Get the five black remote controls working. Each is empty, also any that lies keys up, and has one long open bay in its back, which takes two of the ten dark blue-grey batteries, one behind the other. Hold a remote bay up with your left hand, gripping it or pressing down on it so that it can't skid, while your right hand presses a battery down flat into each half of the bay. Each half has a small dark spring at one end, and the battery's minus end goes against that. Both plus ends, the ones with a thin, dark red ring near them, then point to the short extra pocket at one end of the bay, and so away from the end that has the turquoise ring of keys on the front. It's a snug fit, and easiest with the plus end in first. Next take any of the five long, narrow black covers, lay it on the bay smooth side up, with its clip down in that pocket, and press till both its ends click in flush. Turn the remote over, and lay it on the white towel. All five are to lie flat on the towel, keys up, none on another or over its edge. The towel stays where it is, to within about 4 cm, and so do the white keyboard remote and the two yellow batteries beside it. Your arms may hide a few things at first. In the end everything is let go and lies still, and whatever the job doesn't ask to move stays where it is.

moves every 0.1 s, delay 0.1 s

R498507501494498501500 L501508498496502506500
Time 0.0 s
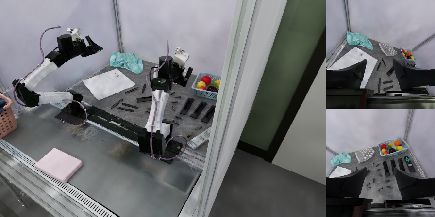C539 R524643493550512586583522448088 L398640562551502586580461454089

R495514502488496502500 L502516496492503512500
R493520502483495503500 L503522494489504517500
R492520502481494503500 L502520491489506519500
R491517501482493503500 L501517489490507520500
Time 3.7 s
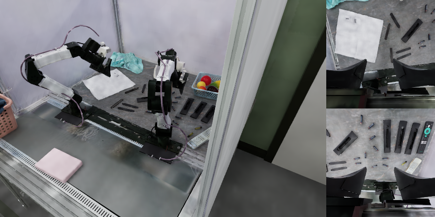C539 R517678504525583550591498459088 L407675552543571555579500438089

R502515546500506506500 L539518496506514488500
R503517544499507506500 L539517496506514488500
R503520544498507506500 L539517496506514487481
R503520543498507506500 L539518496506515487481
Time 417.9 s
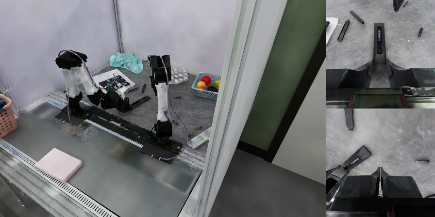C539 R490712543486595526598509520000 L445721525567536564569500428044

R522480505507466501531
R521481506507466501531
R521485506506466501526
R521490504505466501500
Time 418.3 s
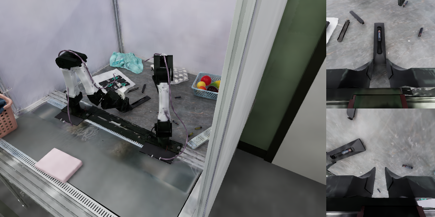C539 R498709545478594526588508547029 L445721525567536564569500428044

R522495502503466502500
R521496500503466502500
R521495501503466502500
R520495501503466502500
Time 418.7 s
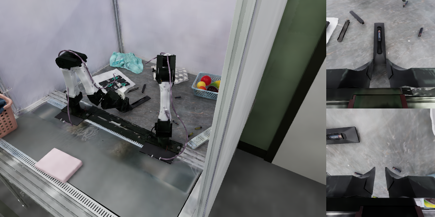C539 R505710547473594521574507567030 L445721525567536564569500428044

R519495501503466502500
R519497500503466503500
R520498498503466503500
R520498497503467503500
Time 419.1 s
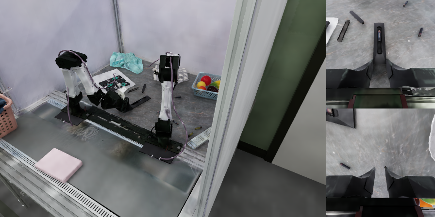C539 R513712550468594513549505587030 L445721525567536564569500428044

R519497497503467503500
R518497497502467503500
R511494496502475504500
R510495495501477504500
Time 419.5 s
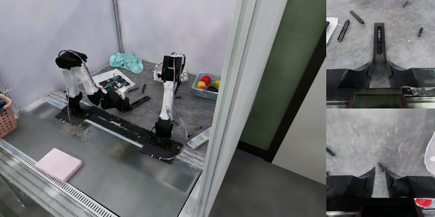C539 R519714551466594507525502597030 L445721525567536564569500428044

R508494493500479504500
R509493495501479504500
R507493494500485504500
R506494492499487504500
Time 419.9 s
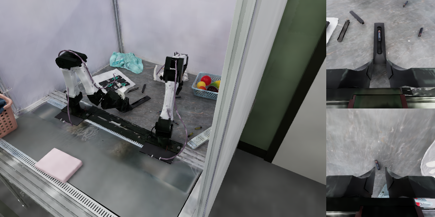C539 R523715553465594501506501600030 L445721525567536564569500428044

R505493492500488504500
R506493493500487503500
R507494493499487503500
R509493494499487503500
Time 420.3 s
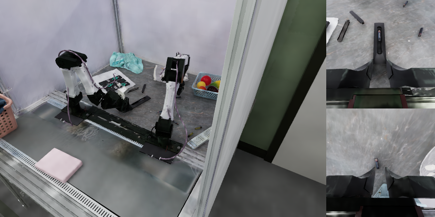C539 R525716553464593497493500600030 L445721525567536564569500428044

R507493493499490502500
R504493489498493502500
R502491488498496502500
R501491489498498502500
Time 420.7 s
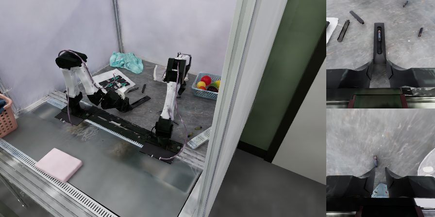C539 R527717554464593495484499599030 L445721525567536564569500428044

R501491490498499502500
R501491490498499502500
R501491491
R500492494
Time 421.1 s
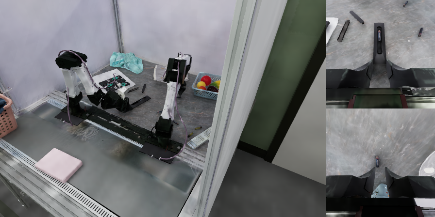C539 R527717553464593493483500599030 L445721525567536564569500428044

R499492498
R498493501
R498493502
R499493503
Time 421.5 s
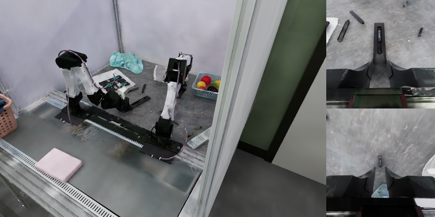C539 R528716551463592491483503598030 L445721525567536564569500428044

R499494503
R499494503
R499495503
R499497503
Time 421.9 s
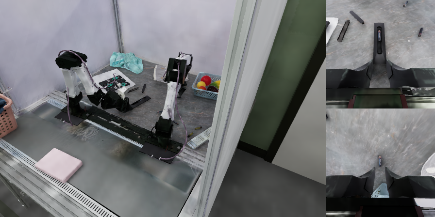C539 R528715551463592492483502598030 L445721525567536564569500428044

R499500502
R499501502
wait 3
R491498489500499500500
R483495477500498500500
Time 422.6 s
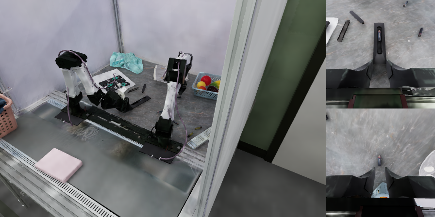C539 R527714551462592493483501598030 L445721525567536564569500428044

R479493471
R474491469500497500500
R472495471501496499500
R473503470499496500500
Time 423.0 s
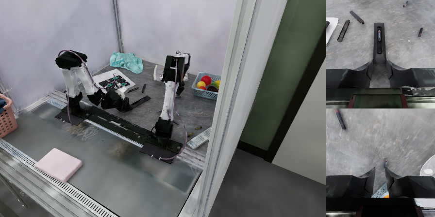C539 R522710543463592493480500598030 L445721525567536564569500428044

R473508467498497500500
R473508468499498500500
R475510469499498500500
R474510468
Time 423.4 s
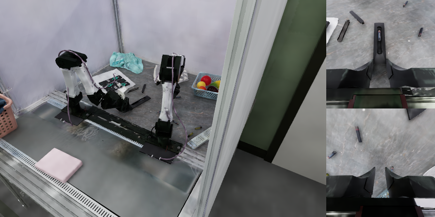C539 R515709534463592491476500597030 L445721525567536564569500428044

R475511470499498500500
R476514470
R483513479
R486514483498500500500
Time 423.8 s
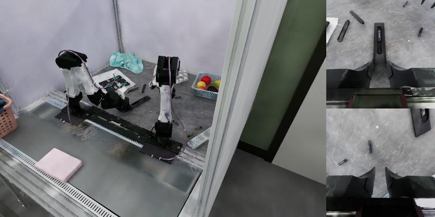C539 R506709523464593490472499596030 L445721525567536564569500428044

R488515484
R487515482
R487514483497500500500
R490512486
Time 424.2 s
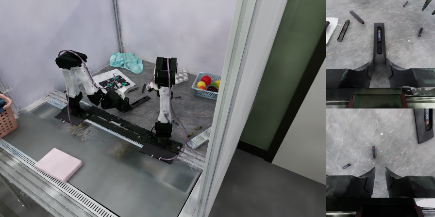C539 R503711519464593490471499596030 L445721525567536564569500428044

R491512487
R492513486497500500500
R492512486
R492512486
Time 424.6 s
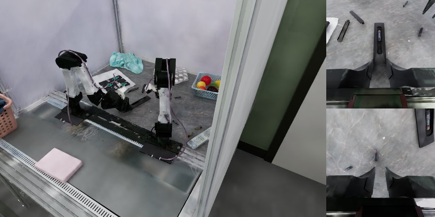C539 R501712517464593490470499596030 L445721525567536564569500428044

R493511488497500500500
R495511490497501500500
R496511492497501500500
R497511493496501500500
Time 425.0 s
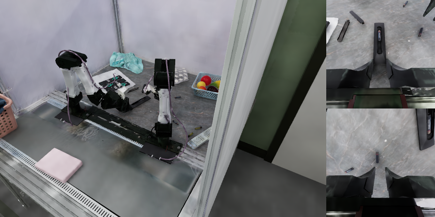C539 R499712516464593490470498595030 L445721525567536564569500428044

R498510492496501500500
R497510492496501500500
R498510493496500500500
R499507495
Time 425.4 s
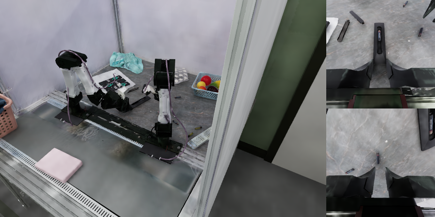C539 R499713515464593490470499595030 L445721525567536564569500428044

R500505499
R500504499
R500504499
R500503498
R500502499
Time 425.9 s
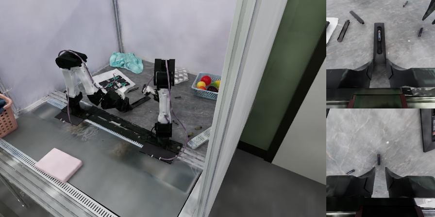C539 R499714514464593489470500595030 L445721525567536564569500428044

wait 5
R500507499
R499513498
R499517497
R499515499
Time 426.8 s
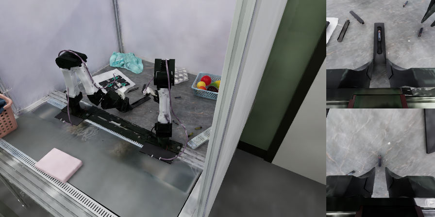C539 R499716513464592487470501595030 L445721525567536564569500428044

R499512503
R500510504
R500510504
R500507502
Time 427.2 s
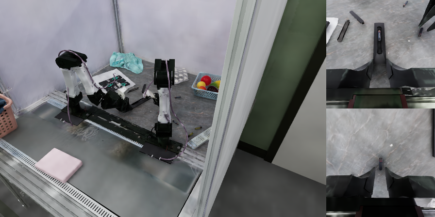C539 R498721512464592487470502595030 L445721525567536564569500428044

R500507503
R500507502
R500507502
R500505501
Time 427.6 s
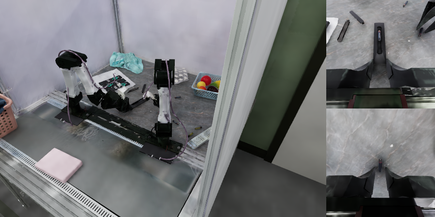C539 R498723512464592487470502595030 L445721525567536564569500428044

R500503502
R500503502
R500503502
R501503502
R500503502
R500503502
R500503502
R500503502
R500503502
R500503502
R500503502
R500503502
R500503502501501500469
R500503502501501500469
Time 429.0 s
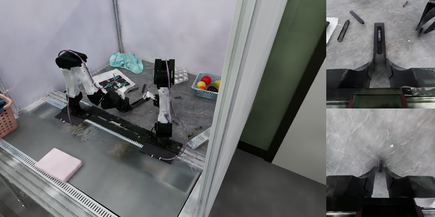C539 R498723513464592487470501595025 L445721525567536564569500428044

R501503500500501500480
R501503497499500500491
R501503497499500500491
R501503497499500500491
R500487503506500500491
R499471510514500499491
R496468512513507499491
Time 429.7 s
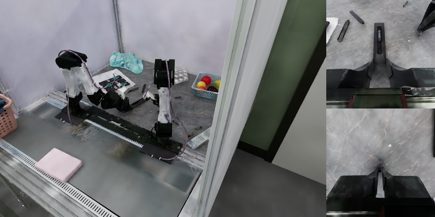C539 R498723513464593489470499595009 L445721525567536564569500428044

R493466516511514500491
R491473517506521500491
R490480516501525501491
R489481518501528502491
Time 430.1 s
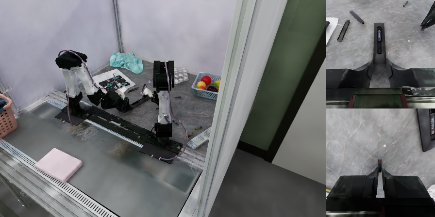C539 R496717514464593498481495598009 L445721525567536564569500428044

R489479521501529502491
R488478523502530502491
R488477525503530501491
R488477525502530501491
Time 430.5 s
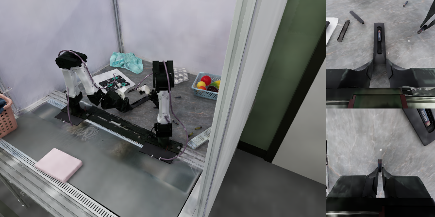C539 R493717514463593501503501600009 L445721525567536564569500428044

R489478524502530501491
R489478525502530501491
R490480524502530500491
R489480524502530500491
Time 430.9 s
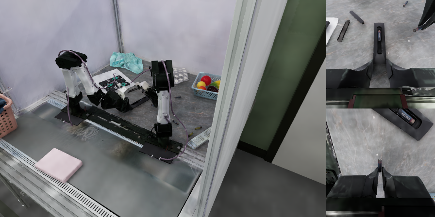C539 R488714516464593507532506594009 L445721525567536564569500428044

R489481525502531500491
R489481526502531500491
R489481526502531501491
R489481527503531501491
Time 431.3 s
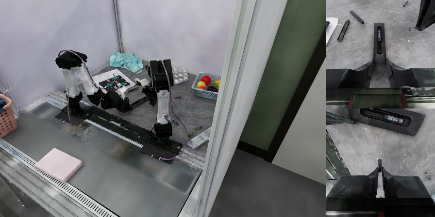C539 R484713517467594511556510582009 L445721525567536564569500428044

R489481526503531501491
R488481527503530500491
R488481527503530500491
R487481528503530500491
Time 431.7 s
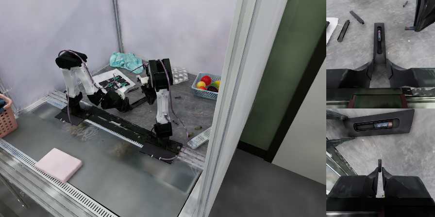C539 R480711519470594514576514563009 L445721525567536564569500428044

R488482527503531501491
R488482526503531501491
R488483525503531501491
R487483525503530501491
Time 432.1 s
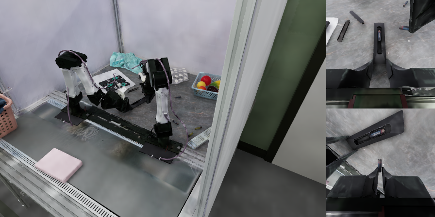C539 R476711521475595517590517540009 L445721525567536564569500428044

R487483526503530500491
R487483525503530500491
R488483524502531500491
R488484522502531500491
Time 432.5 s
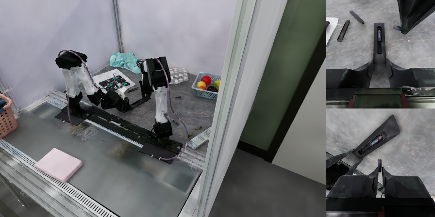C539 R472710524479596519597517518009 L445721525567536564569500428044

R489485522502531500491
R488485521502531500491
R488485521501530500491
R488485522501530500491
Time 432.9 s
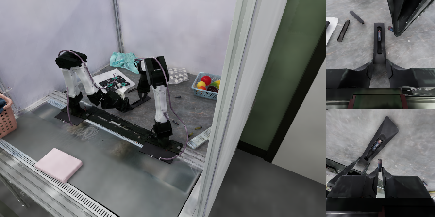C539 R467710526485597520598518487009 L445721525567536564569500428044

R488485522502530500491
R489486520501531500491
R489486519501531500491
R490486519501531500491
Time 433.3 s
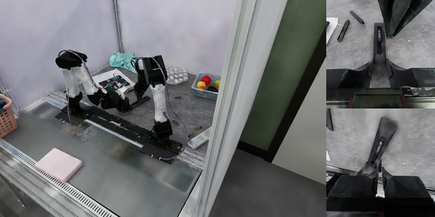C539 R463710528489598519592517464009 L445721525567536564569500428044

R490487518501531500491
R490489516501528499491
R489491514500525498491
R489496509500516497491
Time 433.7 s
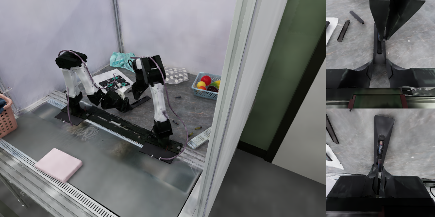C539 R458711530493598516578515440009 L445721525567536564569500428044

R491499505499509496491
R493500503500503495491
R497495506502501496491
R498493507503500496491
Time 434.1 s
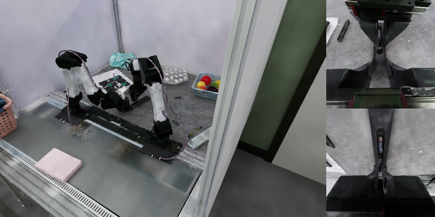C539 R454715528496599510572509431009 L445721525567536564569500428044

R499491508504500496491
R499493508503500496491
R498494508503499496491
R498495507503499497491
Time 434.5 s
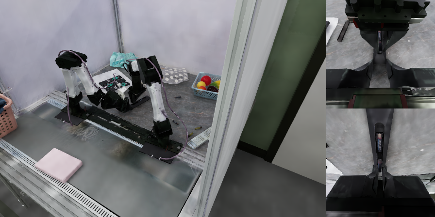C539 R453716527498600507572506431009 L445721525567536564569500428044

R498494507503499497491
R499492508504499497491
R500491509504499497491
R501489511505500498491
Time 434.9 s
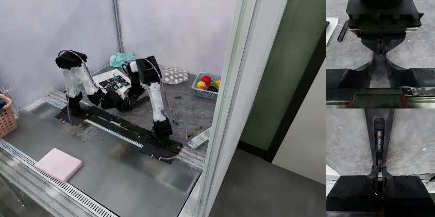C539 R452718525499600505573504432009 L445721525567536564569500428044

R502489511505500498491
R502488512505500498491
R502488511505500498491
R502490511505500498491
